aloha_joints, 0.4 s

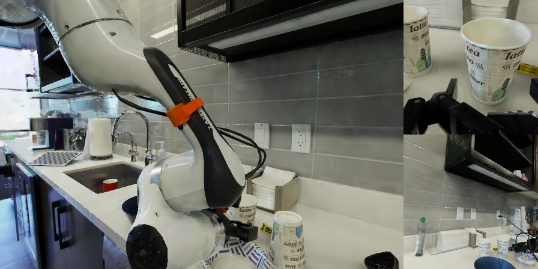R joints 1 12 -25 -146 135 124 22, 566 -129 69, 92 22 -33, 23 -97 -1, 83. Camera 110 -428 358, 74 67 -10, 67 -74 -1
[0.018, 0.201, -0.436, -2.543, 2.350, 2.164, 0.387, 0.99]

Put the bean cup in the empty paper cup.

[0.033, 0.311, -0.407, -2.429, 2.393, 2.174, 0.407, 1.00]
